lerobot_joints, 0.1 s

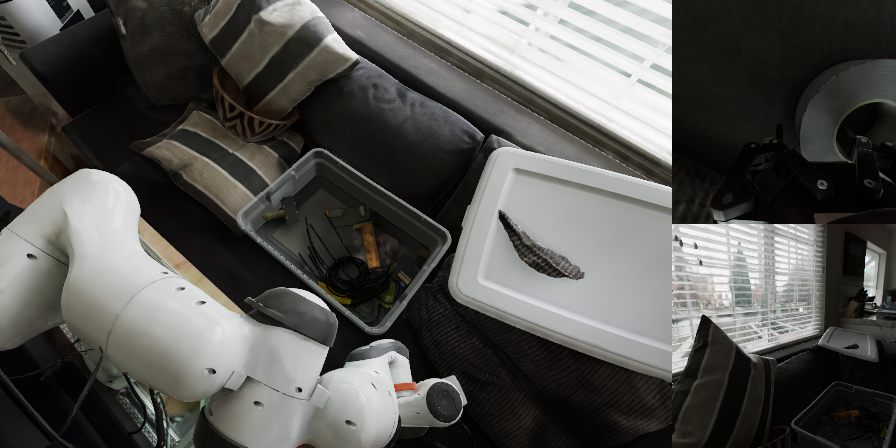R joints -78 82 11 -82 -34 162 -60, 253 -542 35, 0 -1 -100, -27 96 -1, 67. Camera 110 -396 1119, 34 30 -89, 66 -75 0
{"j1.pos": -77.6, "j2.pos": 82.2, "j3.pos": 10.8, "j4.pos": -81.7, "j5.pos": -33.7, "j6.pos": 161.7, "j7.pos": -59.6, "grip.pos": 76}

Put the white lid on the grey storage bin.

{"j1.pos": -77.6, "j2.pos": 81.3, "j3.pos": 10.8, "j4.pos": -82.4, "j5.pos": -32.9, "j6.pos": 161.2, "j7.pos": -60.2, "grip.pos": 76}
